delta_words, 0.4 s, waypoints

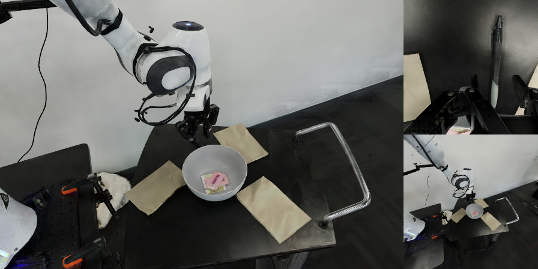R -47 582 595, -1 100 1, 80 0 60, 45. Camera 632, -5 69 72, 100 7 0

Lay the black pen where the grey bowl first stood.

R right 7 down 27 away 6 cw 1 tipright 1 close 1
